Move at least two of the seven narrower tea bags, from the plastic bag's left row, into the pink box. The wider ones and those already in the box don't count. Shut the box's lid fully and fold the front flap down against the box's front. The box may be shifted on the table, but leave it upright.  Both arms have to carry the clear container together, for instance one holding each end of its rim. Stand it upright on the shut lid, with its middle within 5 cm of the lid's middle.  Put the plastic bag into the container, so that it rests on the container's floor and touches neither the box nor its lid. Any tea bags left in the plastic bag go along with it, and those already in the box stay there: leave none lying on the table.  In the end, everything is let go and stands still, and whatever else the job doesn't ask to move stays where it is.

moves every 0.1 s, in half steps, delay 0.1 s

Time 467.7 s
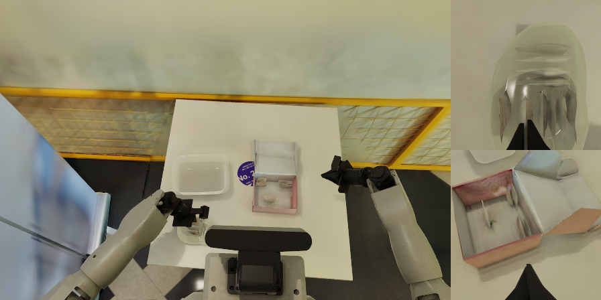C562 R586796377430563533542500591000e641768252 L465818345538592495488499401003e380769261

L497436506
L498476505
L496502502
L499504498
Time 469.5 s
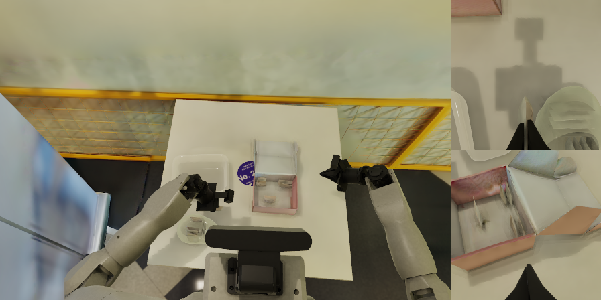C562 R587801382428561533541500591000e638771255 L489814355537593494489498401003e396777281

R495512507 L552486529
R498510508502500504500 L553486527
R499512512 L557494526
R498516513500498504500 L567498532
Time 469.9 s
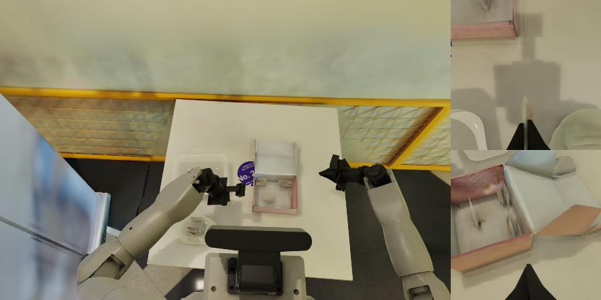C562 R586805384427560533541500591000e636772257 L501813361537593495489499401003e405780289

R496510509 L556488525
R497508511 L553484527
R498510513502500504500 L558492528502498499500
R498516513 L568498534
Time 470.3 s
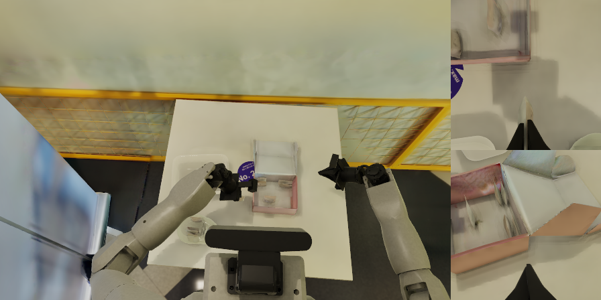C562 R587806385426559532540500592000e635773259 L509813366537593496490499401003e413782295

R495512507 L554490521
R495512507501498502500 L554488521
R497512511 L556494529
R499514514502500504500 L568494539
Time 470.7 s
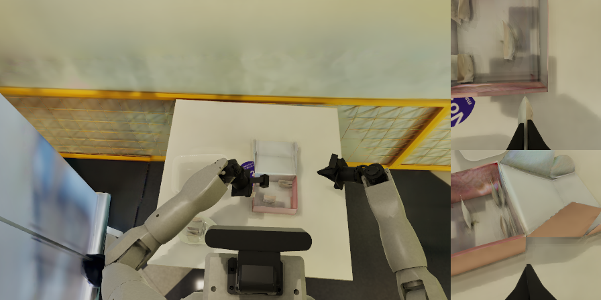C562 R586809387425558532540500592000e633774260 L520813370537593496490500400003e422783300

R496508509 L557486522
R496510509 L556486520
R496514509502498504500 L558492528
R496516514 L566498535
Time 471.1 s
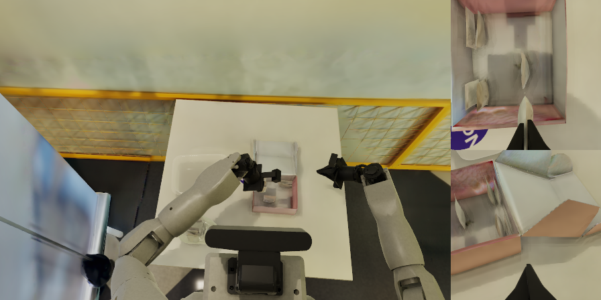C562 R586812389424556533539500592000e632775262 L532813375537593496490500400003e433782307

R496510509 L555488523
R494512510501498502500 L549508515502500499500
R496516514502498504500 L543538518
R498516513 L531544520
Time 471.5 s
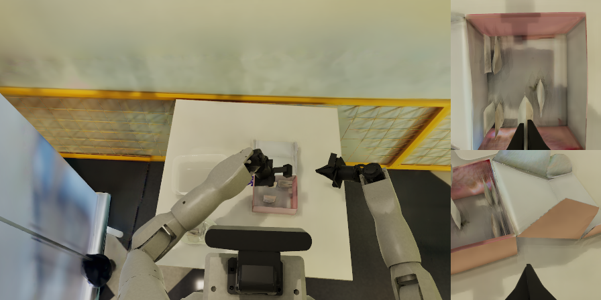C562 R586815391423554532539500592000e630776265 L541816380537593498491501400003e441783309

R494516510500500504500 L520552503
R495518512 L510560497
R496516514502498504500 L503562496e525524466
R493518513 L499558494e525524466
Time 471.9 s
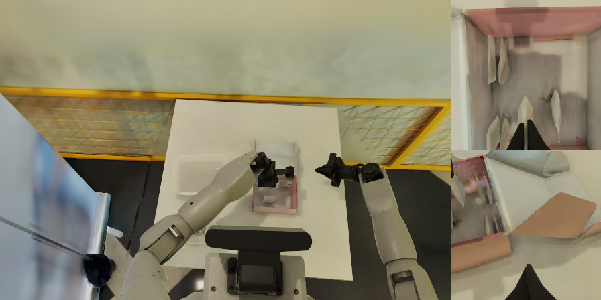C562 R586818393422553532538500592000e627777267 L543826380537593498490501401003e446785307

R493522517503498505500 L504552495
R491528518501498506500 L508544494
R491532518501498506500 L505536497
R490536519504498507500 L504518498499500498526
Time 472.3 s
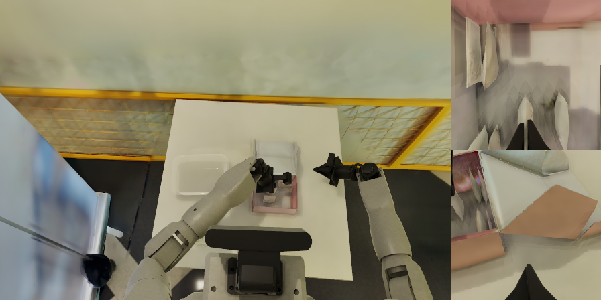C562 R585823396419550531537500593000e624779271 L543835380537593498490501400003e449788302

R489540522504498507500 L504504500499500498526
R488544520502498508500 L504476498499500498516
R483544520502498508500 L503450501
R484542517502498508500 L499434489e493500499
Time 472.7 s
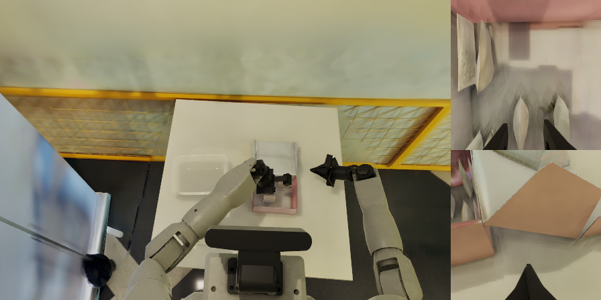C562 R584832400417546532535500593000e618781276 L544834378538593496490499400028e449788302

R486536512501498506500 L494436485500500500500e489502497
R489528510503498505500 L490454485
R491520509 L491472478
R492516506 L489480479498500501500
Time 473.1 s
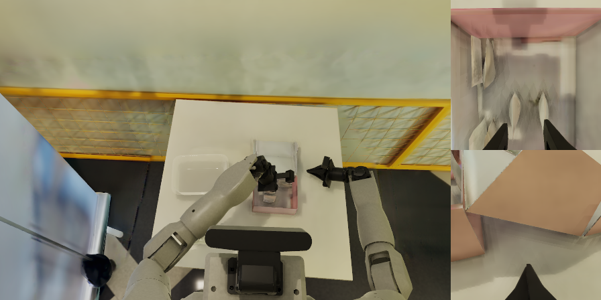C562 R583838401415542531534500594000e614782281 L543822375538592496491499400028e447788302

R491512505502498504500 L491480480
R493512504 L493482486
R493510504 L494486489498502501500
R493508504 L494490489
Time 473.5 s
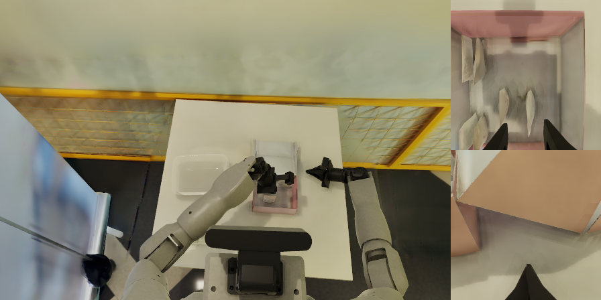C562 R582840402414541531534500594000e612782283 L542819372538592495490498400028e445788302

R493506504 L495488491
R493506504499500503500 L494486492
R493508504 L494486492e496504493
R494506501 L495492496e501504493
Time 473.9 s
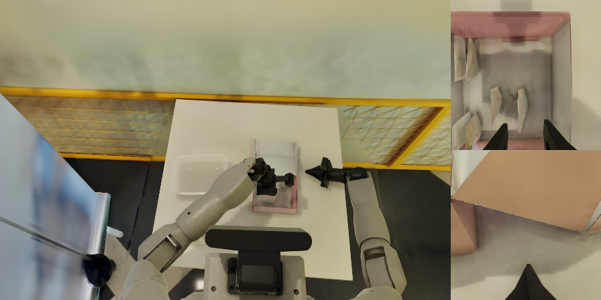C562 R582842403414541531534500594000e611782284 L541817370537593494490498401028e443788301

R494502501 L498496496
R496498500
R496498500
R496500500
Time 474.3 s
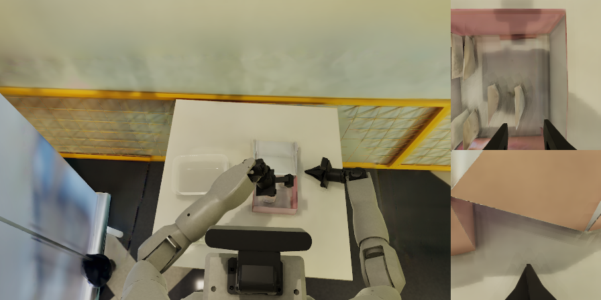C562 R581842403414541531534500594000e610782285 L541817370537593494490498401028e443788301

hold
hold
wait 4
R500498500501500502506 L491518478498498501495
L483534455498496501495
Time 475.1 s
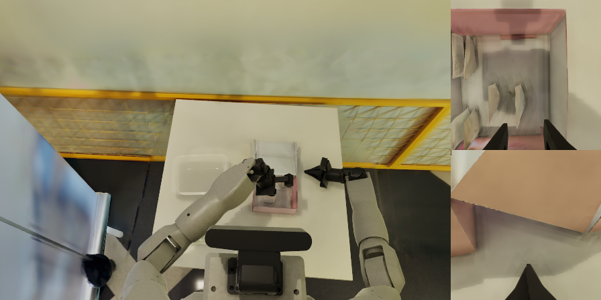C562 R581842402414540531533500594000e610782285 L541817369538593494490498401026e442789299

L477544444497498499493
L475556448498498501495
L479560457
L490558472
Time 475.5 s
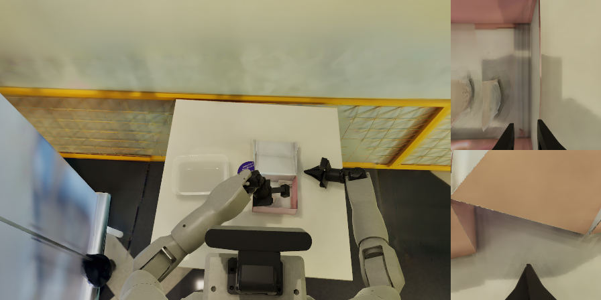C562 R581842402414540531533500594000e610782285 L537826360538593495492498400018e440792291

L497552486e517518459
L498532496498500501495e518512475
L506510499499498498495
L510498493498500496494
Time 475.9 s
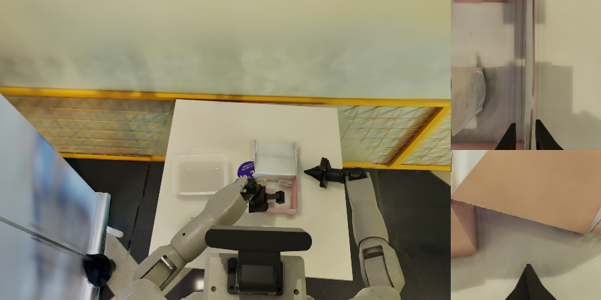C562 R581842402414540531534500594000e610782285 L535834359537593495493497400012e440795285

L507498496499502498495
L504500498500502500495
L503500501500500500495
hold
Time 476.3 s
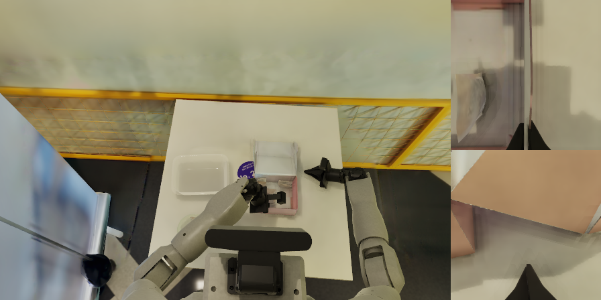C562 R581842403414540531534500594000e610782285 L535833359537593495492498400003e440795285

hold
hold
R480506506 L502500499500500500506
R458512511500498500500
R442514515
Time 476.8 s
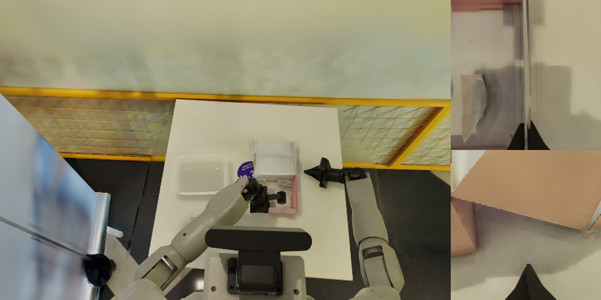C562 R579843403414540531534500594000e609783285 L536833359537593495493498400003e440795285

R435510514
R447500515
R457494516 Le513506486
R473482526496500500500 Le515508485
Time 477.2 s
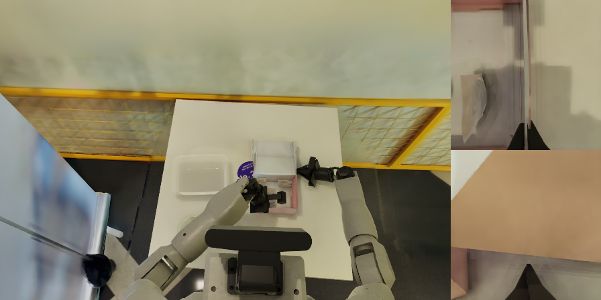C562 R567845406413539530533502594000e604783289 L536833359537593495493497400003e441795284

R488466538494502501500 L503500496
R498452547483506507500
R501446549475510513500
R498444539472510515500
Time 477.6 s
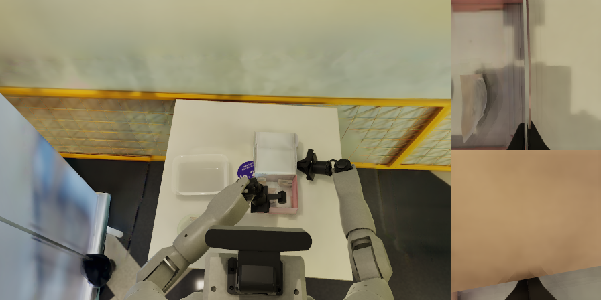C562 R568837413412539528537517591000e603781294 L536833359537593495493498400003e442795283

R498444530471510513500
R499444516468510512500 Le514506488
R498440510467510511500 Le514506488
R496434500469508510500 L505502497
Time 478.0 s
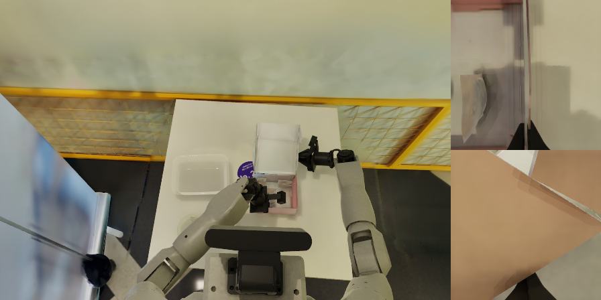C562 R567828415411537526540539583000e603780296 L535833359537593495493498400003e443796283

R498432492469508510500
R500428482467508511500 L502498499500500500528
R498434470466506509500 L500498500500500500528
R498462474480502504500 L500498504500500500518
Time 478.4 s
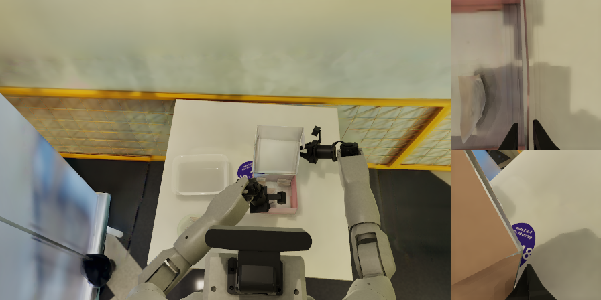C562 R566814413409536522541560568000e605780294 L536833359537593495493497400028e444796282

R498484483 L497500504
R499496489 L488472502502500499511
R497498490 L477444503502500499511e480496506
R498498492 L473434505502498499507e477494508
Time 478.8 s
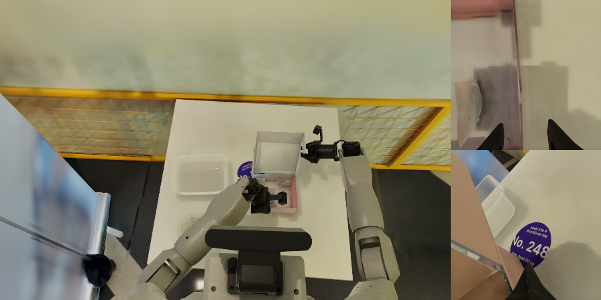C562 R565811411409536521540562567000e607780292 L536828356539592492491496401039e443796282

R501496493 L448460514504496498500
R501494493 L430480510503498496500
R501494493 L416490508503498496500
R501494493 L416498499502498499500
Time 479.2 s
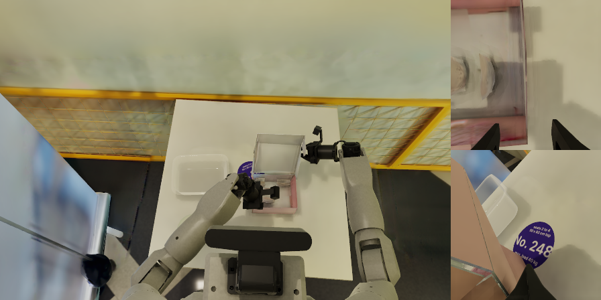C562 R565810410409536521540562567000e608781291 L525821360541591496493499400040e436795281

R499494494 L419494497501498497500
R499494494 L423490500503498496500e429484481
R495490478e522500477 L421492505503496496500e425482483
R492484464e529504460 L414492509503496496500
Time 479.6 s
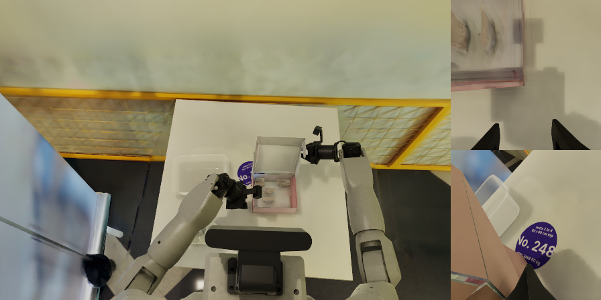C562 R564808409409536522540562567000e609781288 L511819359545589497494500400040e425794276

R494486451 L417492510504496495500
R494492451500500496500 L422494512505498493500
R489490449502500495500 L427494516504498491500e444480480
R486490448503500494500 L427494520504496491500e444478484
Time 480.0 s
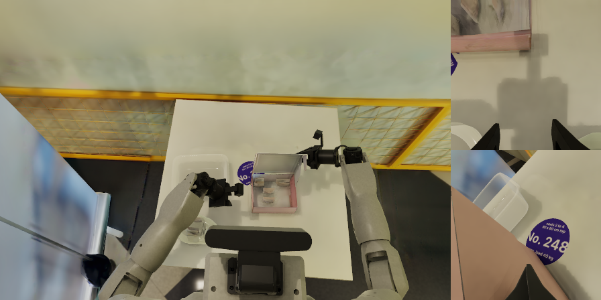C562 R562804399410538522542560568000e613783278 L496816362552586501496503400040e414791271

R488494447506504486500 L422494528504494491500
R489498445509506479500e532504431 L422494537508492489500
R488498439510506477500e535500429 L432500529505494488500
R493500440510506477500 L435502527504496486500
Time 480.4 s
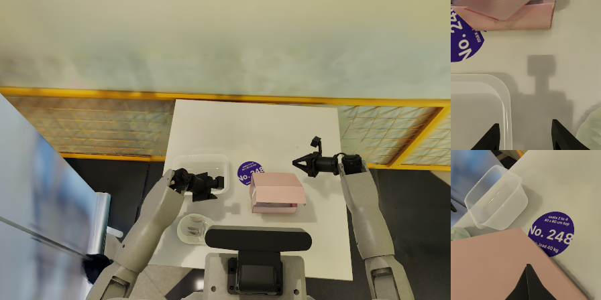C562 R561802391416546529551551569000e616785268 L483814369558581507500509400040e408788269

R493500445510506477500 L433500531504496486500
R490502447510506477500 L429496537505494488500e476488493
R485500438512506471500 L457500521503496494500
R485500429514508467500e528490424 L480502506
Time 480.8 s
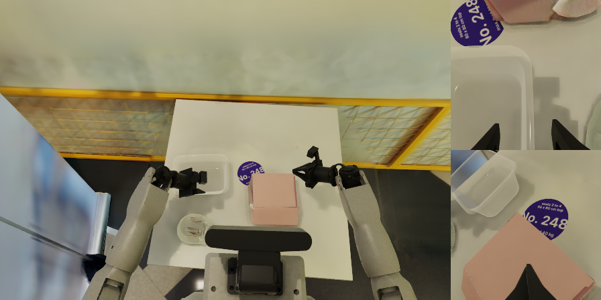C562 R560801382427557538563535569000e620785256 L471813375564576511504511401040e405787267

R487498428513508468500e531484427 L496502500
R490500435511506474500
R491500448508506477500
R489502467503502489500
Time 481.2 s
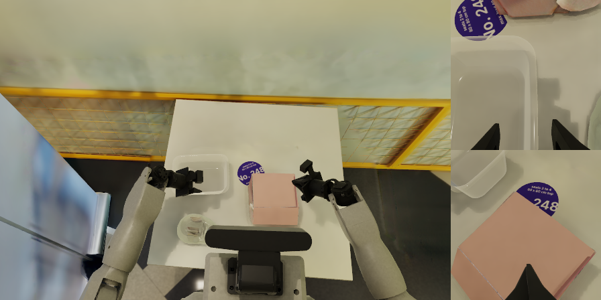C562 R558800370442567548573515567000e624783244 L471814375564576511504511401040e404787267

R491498475504502491500e519486481
R499498480505504488500e526482484
R495496473505500488500
R497502477504502491500
